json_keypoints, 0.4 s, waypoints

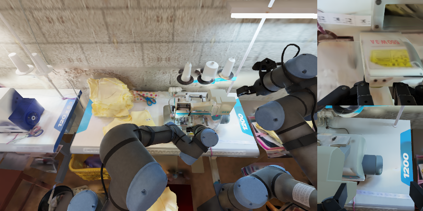R 378 -411 1163, 46 -1 -89, -2 -100 1, 87. L 393 -216 852, 63 -5 -78, 8 100 0, 28. Camera -110 47 1725, 63 -4 -78, -7 -100 0
{"right": {"points": [323.3, -409.7, 1269.7, 379.0, -357.8, 1162.6, 377.2, -465.0, 1163.4]}, "left": {"points": [317.5, -209.7, 945.4, 394.6, -192.0, 852.0, 390.5, -240.1, 852.0]}}

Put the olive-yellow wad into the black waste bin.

{"left": {"points": [316.8, -209.8, 944.1, 392.8, -205.8, 850.8, 391.1, -225.9, 850.7]}}
